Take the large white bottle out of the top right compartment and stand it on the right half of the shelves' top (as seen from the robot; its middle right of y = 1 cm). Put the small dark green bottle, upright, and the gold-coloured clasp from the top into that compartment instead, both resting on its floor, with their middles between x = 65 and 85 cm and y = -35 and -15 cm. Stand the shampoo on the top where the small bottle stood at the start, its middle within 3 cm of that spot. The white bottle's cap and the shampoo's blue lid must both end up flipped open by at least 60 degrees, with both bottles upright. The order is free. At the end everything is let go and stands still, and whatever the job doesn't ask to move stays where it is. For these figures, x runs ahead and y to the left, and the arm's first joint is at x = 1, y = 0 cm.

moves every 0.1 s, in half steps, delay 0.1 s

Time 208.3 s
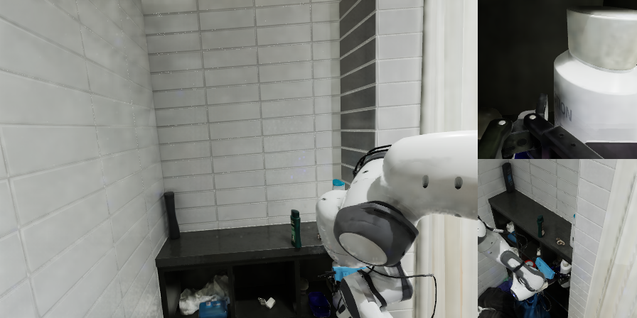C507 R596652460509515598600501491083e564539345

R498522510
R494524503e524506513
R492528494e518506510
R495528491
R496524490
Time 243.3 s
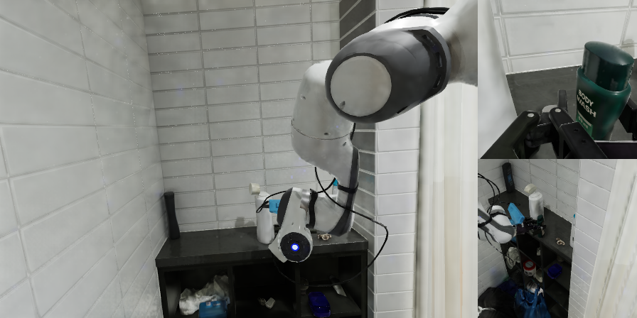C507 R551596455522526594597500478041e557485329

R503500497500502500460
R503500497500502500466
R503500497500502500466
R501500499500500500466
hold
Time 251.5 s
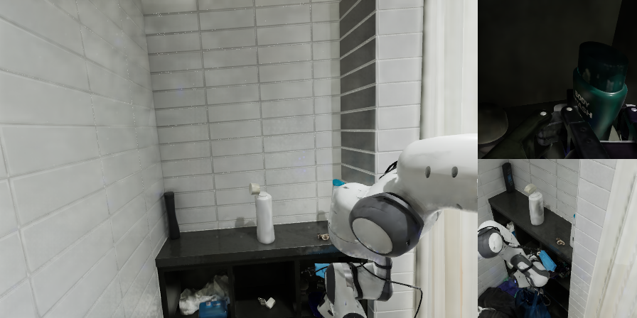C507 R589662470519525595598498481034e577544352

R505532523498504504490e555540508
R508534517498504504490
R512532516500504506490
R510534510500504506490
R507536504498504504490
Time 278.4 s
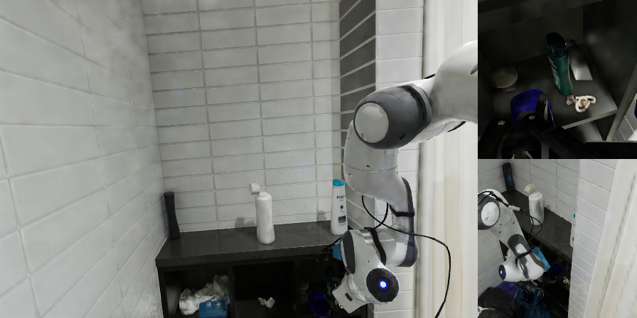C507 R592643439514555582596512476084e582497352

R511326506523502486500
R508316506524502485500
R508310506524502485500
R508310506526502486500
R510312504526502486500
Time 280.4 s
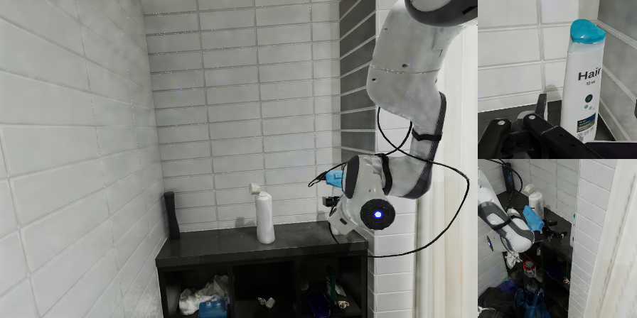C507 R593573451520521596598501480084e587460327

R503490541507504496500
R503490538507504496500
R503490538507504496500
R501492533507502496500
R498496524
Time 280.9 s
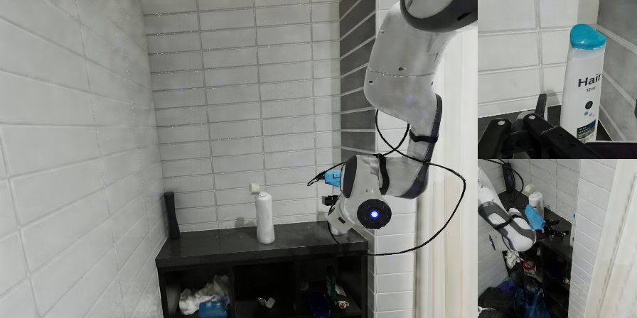C507 R594572454522519596598500478084e586461328

R495498513
R496500504
hold
R499496496
R502496496
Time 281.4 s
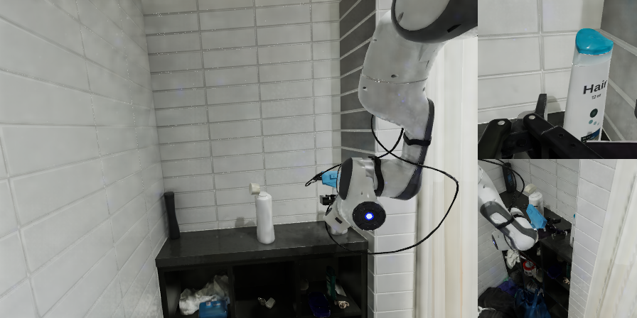C507 R593572456522517596598499478084e585463330

R503496494
R503496494
R502496496
R500496494
R500496494
R500496494
R512504519499494501489
R524512543499488501489
R523514544499488501491
R526520559497490503500
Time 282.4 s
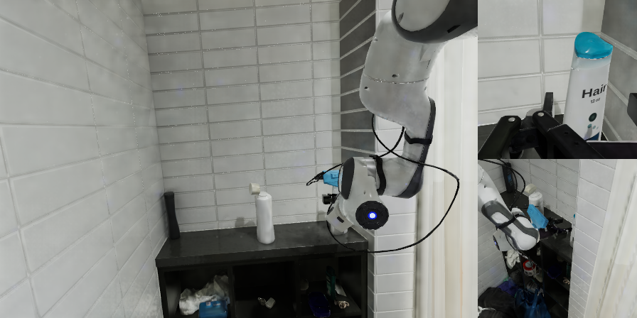C507 R595571459519516597598499481073e586464331

R520528564497490503500
R510530560497490503500
R507530560496492501500
R504530554496494501500
R502526551496496501500
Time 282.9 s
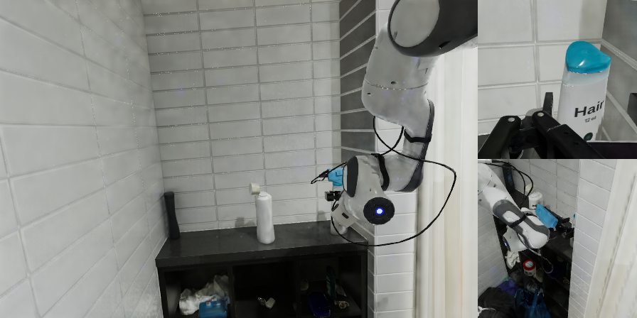C507 R598571466516515597599499484073e587467335

R500526547496496501500
R500526541494496503500
R503526538494496503500
R505524537494496503500e488532525
R505524537e487532524
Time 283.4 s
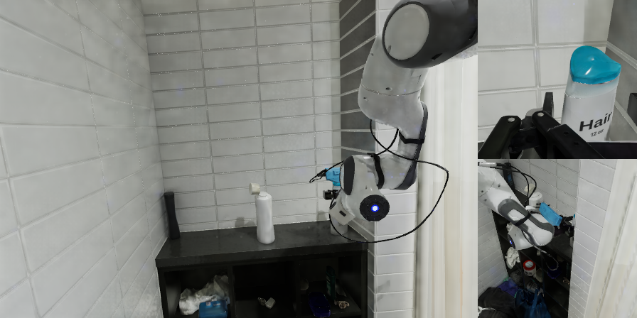C507 R599572471516516597599499484073e587469337

R502524531
R495524524
R491524520
R493524515
R494518514
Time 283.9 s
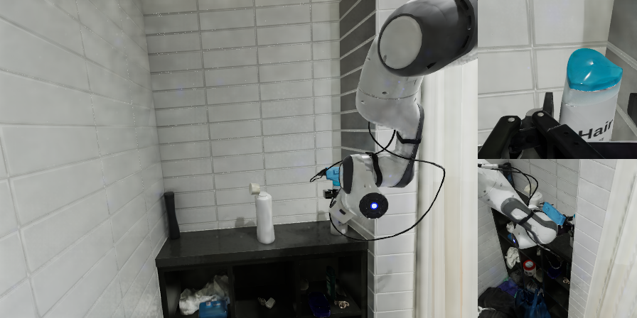C507 R599573474515517597599500485073e586472339

R497512508
R498506504
hold
hold
R500496497
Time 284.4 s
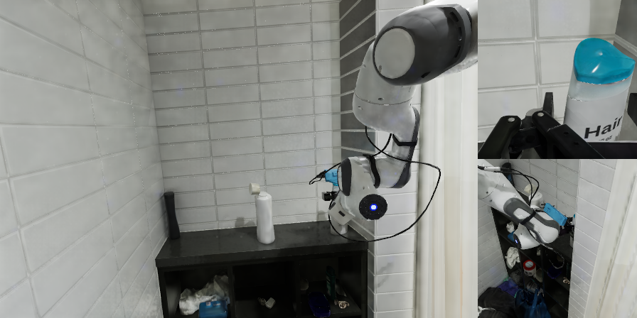C507 R599575475514518597599500486073e585474340

R502496496
R502496496
R502496496
R500496497
R500498497
R500498497
R500498497
R500498497501500501460
R500498497501500501460
R500498497500500500460
R500498497501500499460
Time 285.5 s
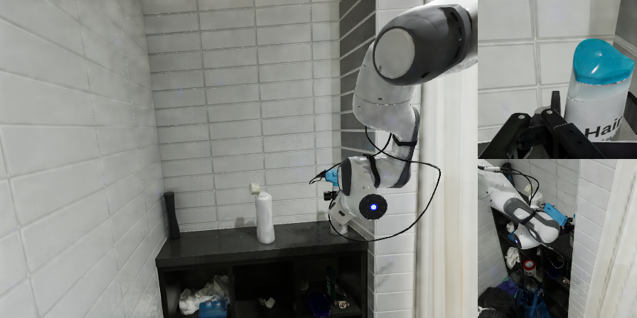C507 R599575475514518597599500486055e585474340

R500498497501500499460
R500498497501500499460
R500498497501500499460
R500498497
R500498497
hold
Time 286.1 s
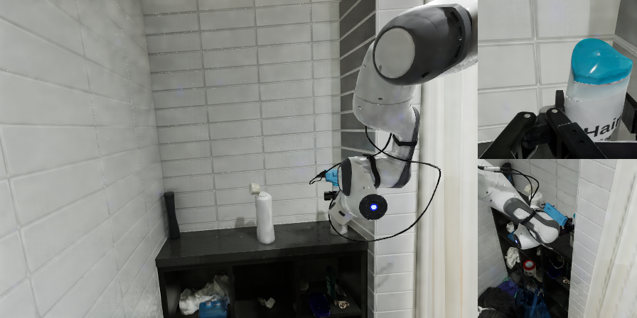C507 R599575475514518597599500486054e585473340

hold
R493474498
R486450500
R484450501
R489456503
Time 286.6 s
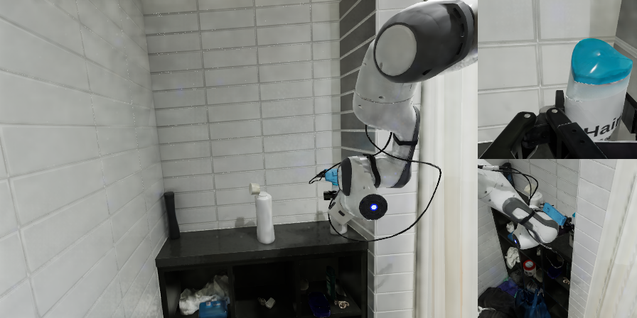C507 R597572475513517598599500487054e585472339

R499470501
R504482502
R506488503
R504490504
R504492504
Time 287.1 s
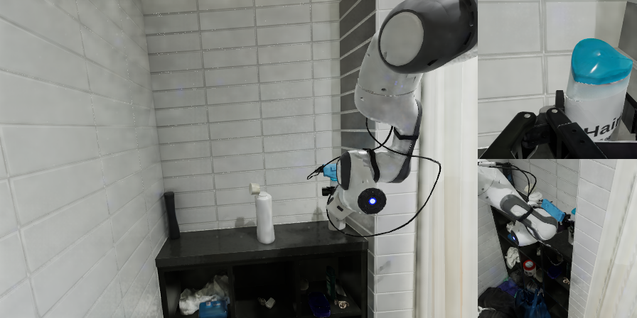C507 R597569474513517598599500487054e585470337

R501494504
R500496506
R498498504
R498500504
R498502504
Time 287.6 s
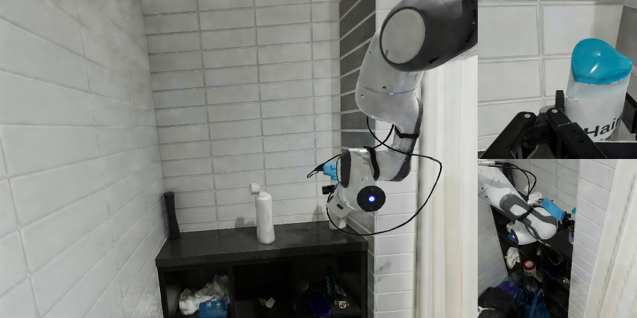C507 R597568475514517597599500486054e585470337

R498502504
R498502504
R500502503
R500504503
R501504501
R501504501
R473504492500508500490
R447506482500516500490
R417506471500522500490
R400504465500522500490
R421502473501518499490
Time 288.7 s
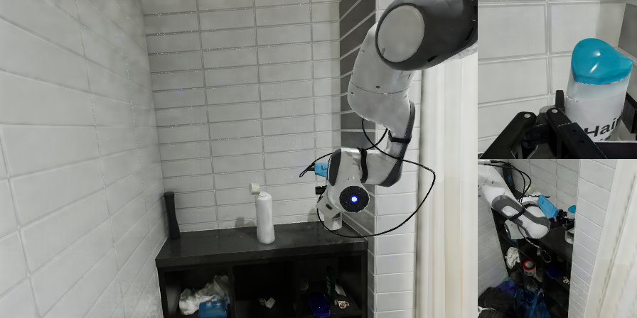C507 R588569471524519595597500476054e581470335

R430500473503518497490
R438502473503522497490
R452502479503520497490
R440502477503522497490
R433502476504522496490
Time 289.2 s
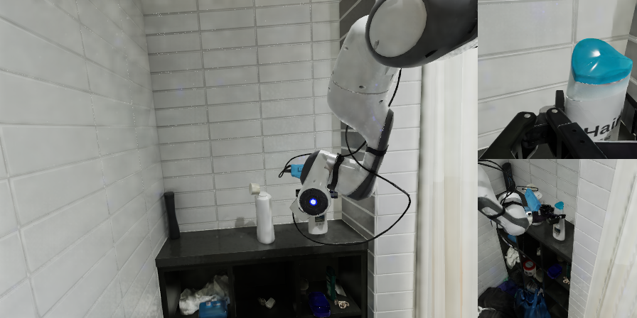C507 R574569465535520591593501464054e574470331

R444500479504520496490
R437502477504520496490
R435502476504522496490
R447502482504520496490
R448502483504520496490
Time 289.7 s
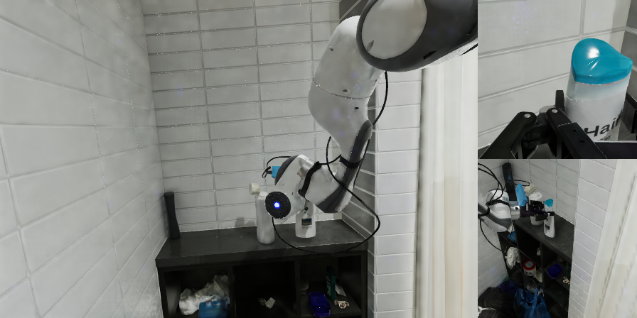C507 R561569460546520586588501452054e568473329

R455504485504518496490
R463504488503516494490
R472508491503514494490
R479512492503512494490
R489512497503510494490
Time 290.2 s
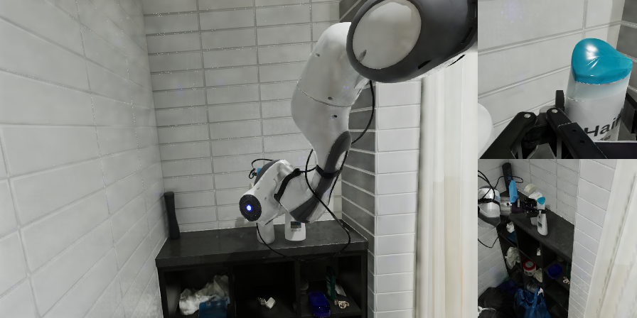C507 R552570457553520582584501445054e564477329

R496514498503508494490
R500516500504506496490
R501516499504506496490
R501518499503504497490
R503518497503504497490
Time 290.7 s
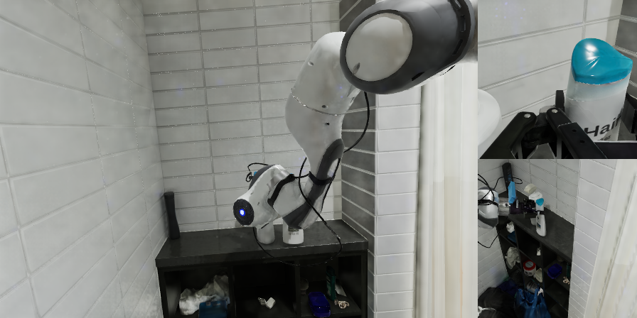C507 R551573457555520581583501444054e562479330

R504518499503504497490
R504512499503504497490
R506508500504504499490
R506504500504504499490
R507502499504504499490
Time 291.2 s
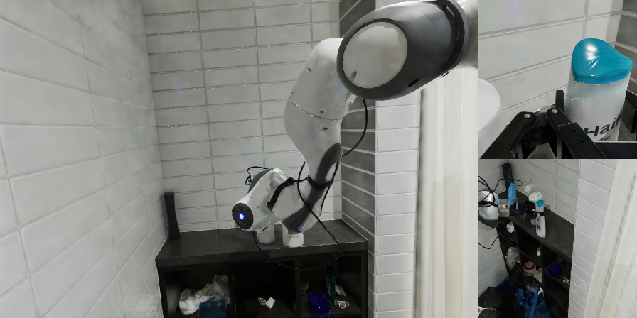C507 R550575457555520581583500444054e561481330

R507502499504504499490
R507502499504504499490
R506504497
R504504499
R504502502
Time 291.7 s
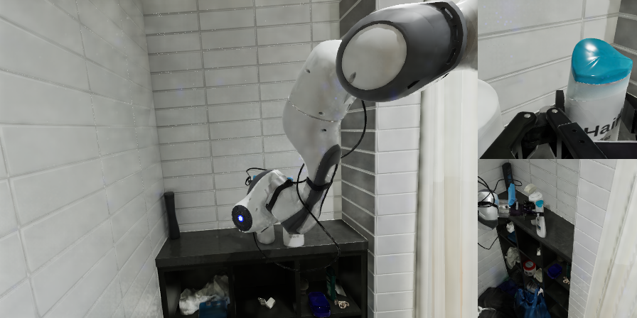C507 R551575456556518581582500443054e561481331

R504502502
R503502503
hold
hold
hold
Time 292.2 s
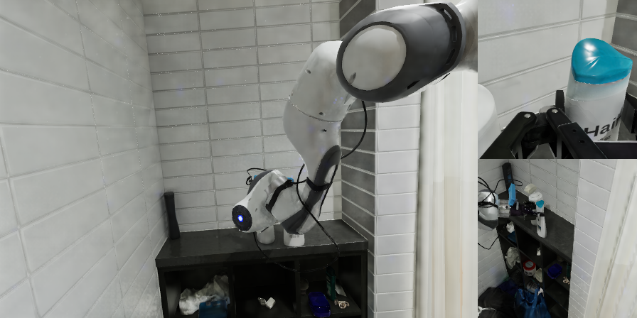C507 R551575457557518580582501442054e562482331

hold
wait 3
R499502499500500500519
R499502499500500500519
R499502499500500500519
R499502499500500500512
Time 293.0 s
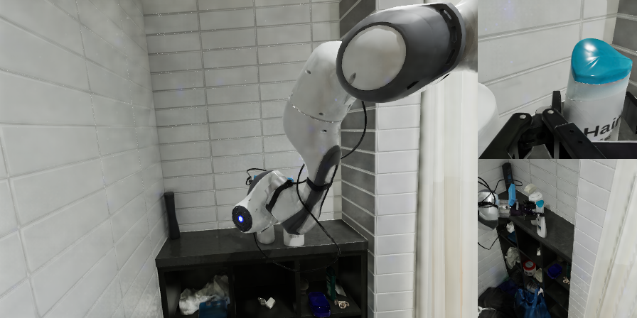C507 R551575457557518581582501442069e561482331

hold
hold
hold
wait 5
R499492499507492496500
R497482497514484495500
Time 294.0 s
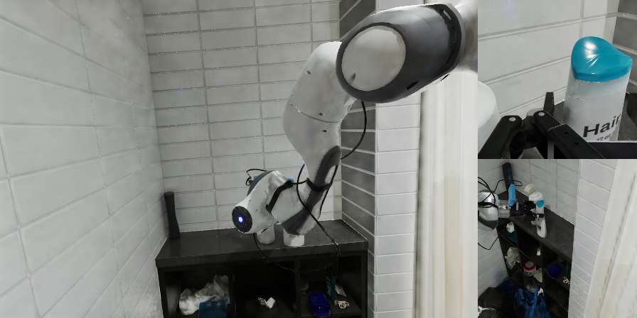C507 R551575457556517581582501443072e561482331

R497472491523476489505
R502464484529470487505
R503456477531466487506
R503452475533464485500
R505450473531466487500
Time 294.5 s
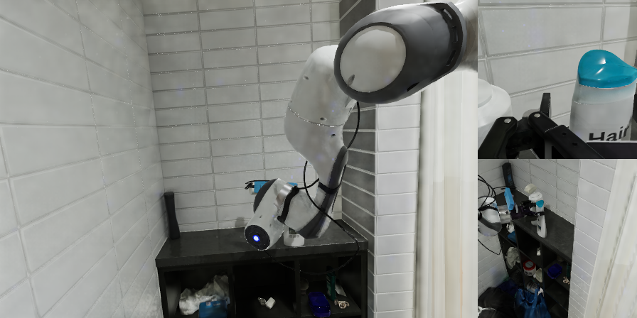C507 R549571458540498592592503460079e559482329

R506448472530468488500
R506450472526470489500
R506454475524472491500
R508460476520478492500
R508464479516482493500
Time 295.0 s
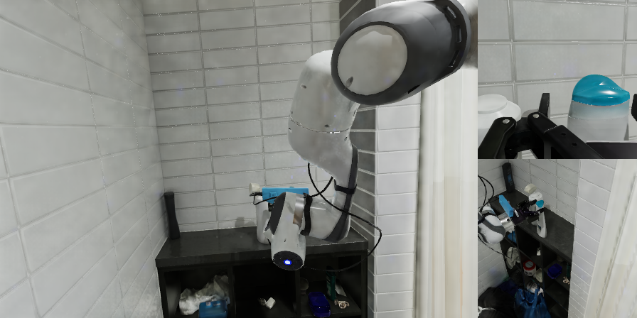C507 R548564456521479596598502479079e557481326

R507470482511486495500
R507474485510488496500
R509480486506494497500
R510484488
R509486489
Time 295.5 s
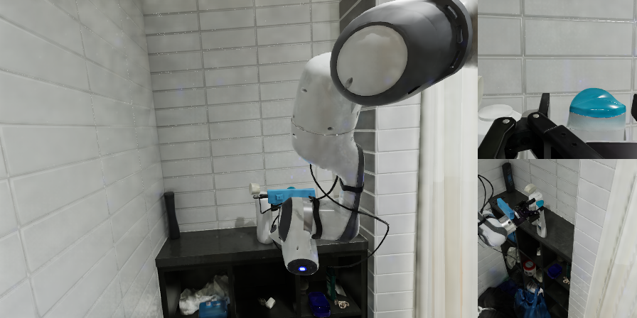C507 R547562455514473595599501486079e556481325

R510486490
R510488490
R512488492
R507490493
R504492496
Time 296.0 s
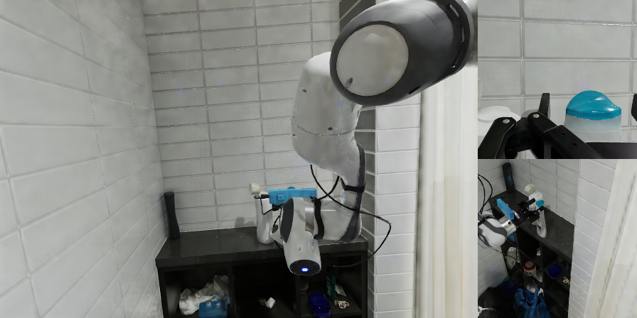C507 R548561454513472595599500486079e556481324

R502494496
hold
hold
hold
R499504501
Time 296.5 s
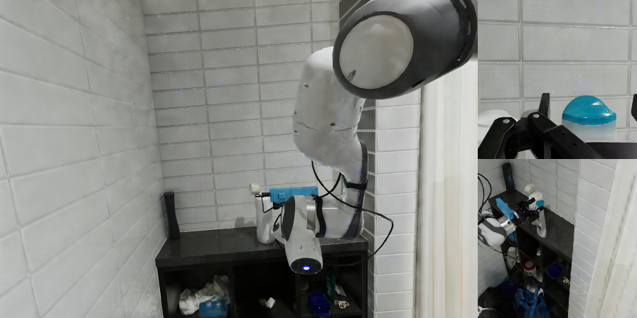C507 R549560453514473595599500486079e557479324

R499504501
R499504501
R499504501
R497504503
R499504501
R499504501
R496504504500498497500
R494506506
R496506507
R500506506
R500506506
R500506506
R500506506
R500506506
R500504506
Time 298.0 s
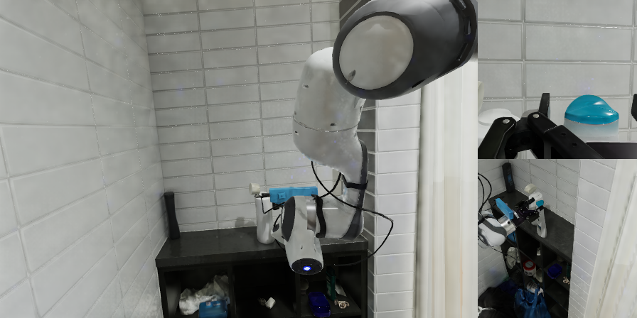C507 R548560453512473595599500487079e556479324

R500502506
R500500506
R500500506
R501500504
hold
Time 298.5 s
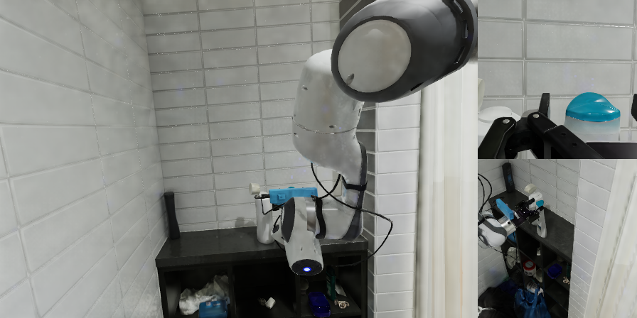C507 R548560454512472595599499487079e556480324

hold
hold
hold
hold
R500500500500500500460
R500500500500500500460
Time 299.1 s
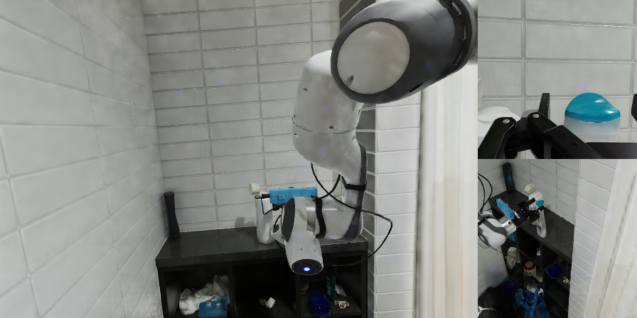C507 R548560454512472595599499487077e556480324

R500500500500500500460
R500500500500500500468
R500500500500500500478
R500500500500500500486
R500500500499500501486
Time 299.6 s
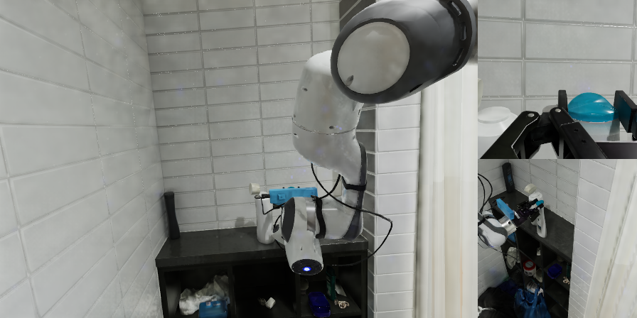C507 R548560454512472595599499487050e556480324

R500500500499500501486
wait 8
R499500499500500500517
R500500497500500500517
R500500497500500500517
R500496497500500500509
R500496497
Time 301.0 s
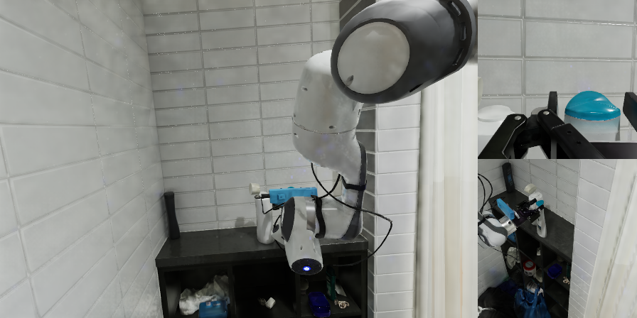C507 R548561454512473596599499487067e556480324

R500496497
R500496497
R500496497
R500496497
hold
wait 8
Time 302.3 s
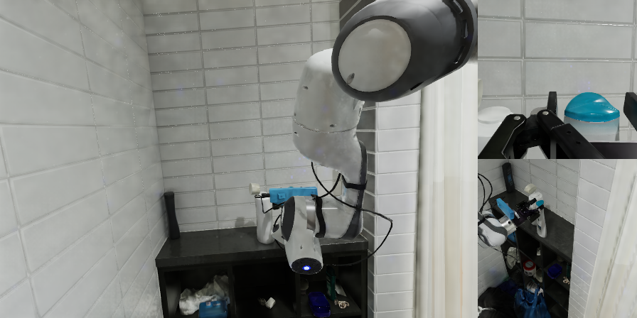C507 R548560454513473596599499487067e557480324

hold
hold
R499496499503500500500
hold
hold
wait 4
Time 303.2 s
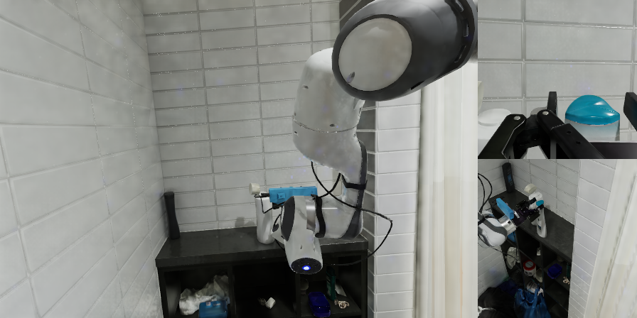C507 R548560454512472595599499487067e557480324

hold
R501502499500500500469
R501502499500500500469
R500502500500500500471
R501502501500500500481
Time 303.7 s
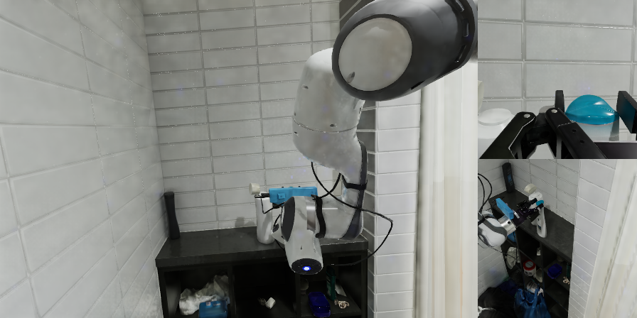C507 R548560454512472595599499487049e557480324

R501502501500500500487
R501502501500500500487
R501502501500500500487
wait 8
R500502500496500501490
R500504500493500501490
R500504500486500503490
R500502500479500504490
R500502500469500505490
R497500497463500505490
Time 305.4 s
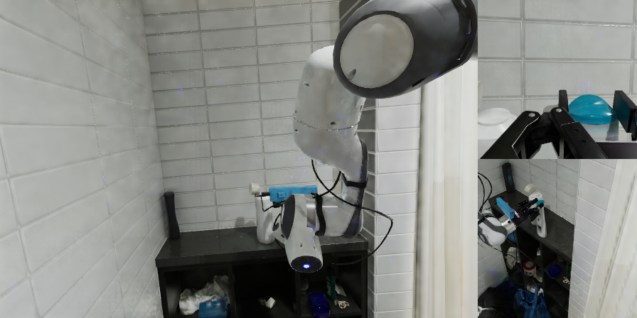C507 R548560454513476596599500486049e558477323

R497500494460500505490
R499500493459498506490
R499500493459498506490
R499500493459496506490
R499500493460496505490
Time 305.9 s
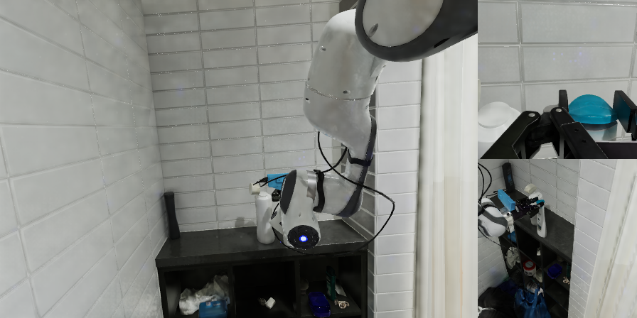C507 R548559455514497599599500486049e565469321

R499502493460496505490
R499502493460498505490
R499502493460498505490
R499502496460500505490
R499504499462500503490
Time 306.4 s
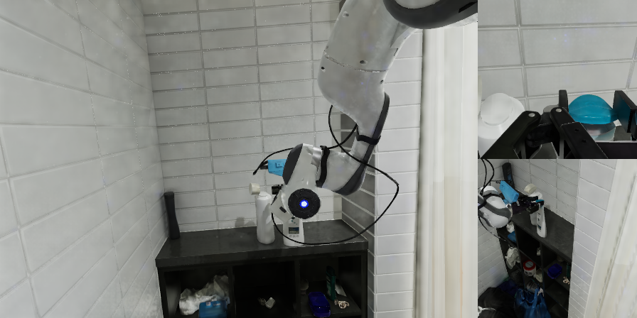C507 R548558455513518597599500487049e572462320

R499504499462500503490
R500506500463498505490
R499506501462498503490
R499506501462498503490
R499508501462498503490
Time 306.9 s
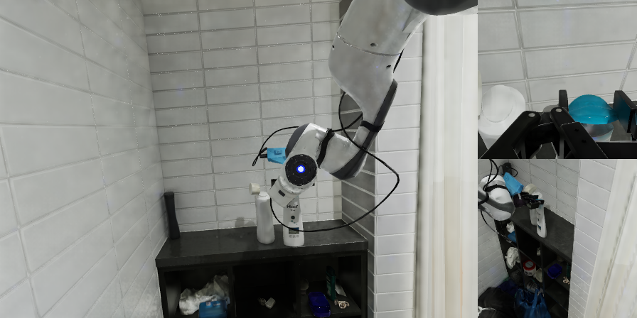C507 R548557455513538592599500486049e578459320

R499508501463498505490
R499510501463496505490
R499512501463496505490
R499512501463494505490
R499514501463494505490
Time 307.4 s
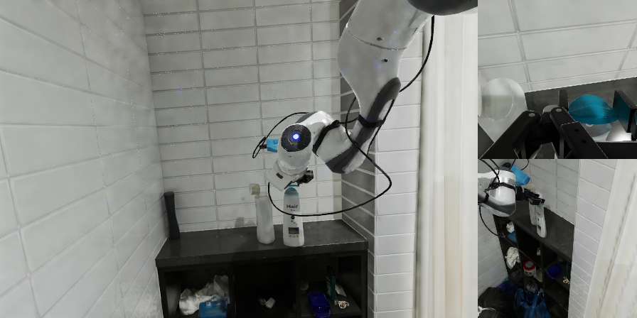C507 R548557456513557581599500484049e581459321

R497514500465494503490
R499516499465494503490
R497516497465492503490
R497518497465492503490
R499518496465494503490
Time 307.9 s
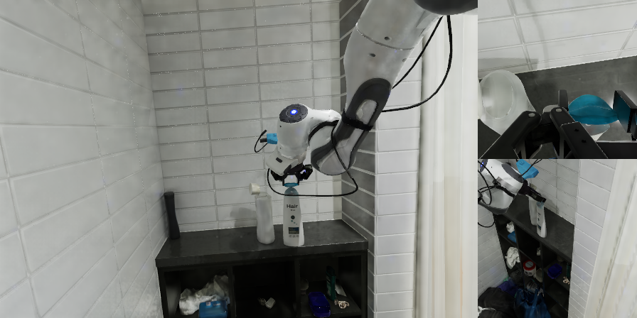C507 R549556457510573568599501486049e586458324

R497518494465496503490
R496520496465496503490
R497520497465496503490
R497520500463496502490
R498522504465496503490
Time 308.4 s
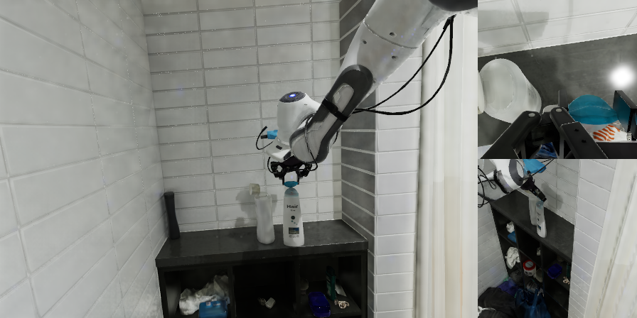C507 R549556457507585553599501486049e591459327

R500522508465496503490
R500522511465496503490
R500524511462496503490
R498524513462496503490
R500524514465496503490
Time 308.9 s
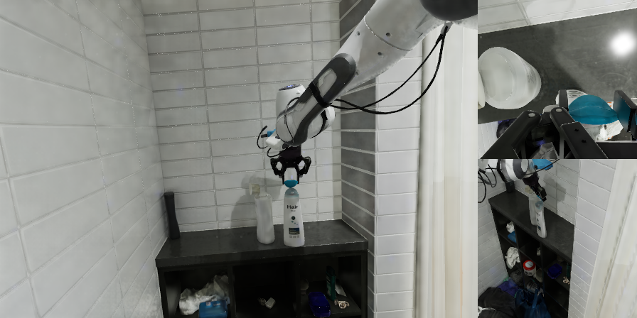C507 R549556457505594534599500485049e592462331

R500524514466496505490
R500524514472494505490
R501524513476494504490
R500524511483494502490
R500522508489496503490
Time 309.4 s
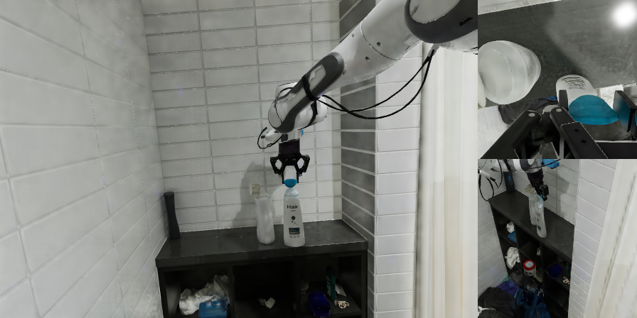C507 R549556458503598521599500485049e593467337

R501522504491496503490
R501522501491496503490
R500522500491496503490
R500522500493496501490
R499522499494496503490
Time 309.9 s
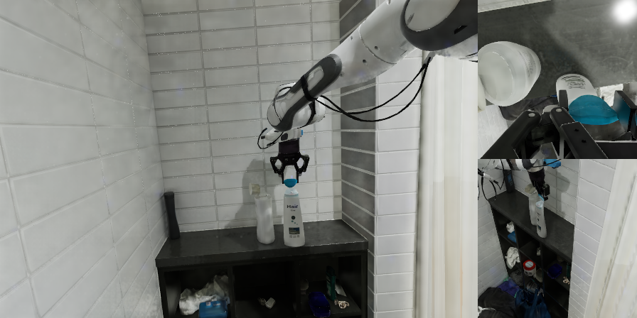C507 R549556459503598520599500486049e593468338

R499522499496496501490
R500520497
R500522497
R500522497
R500522497
R500522497
R500514497
R499506499
R499506499496498501522
R499506499496498501522
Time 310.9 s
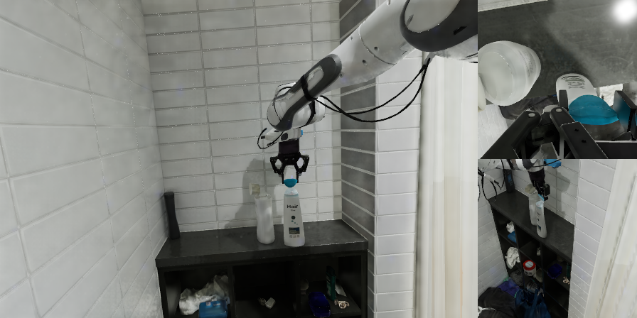C507 R549556459503598519599500486049e593469339

R500506500496498501522
R497498506500498503514
R496488510501498504505
R495482513
R497482511
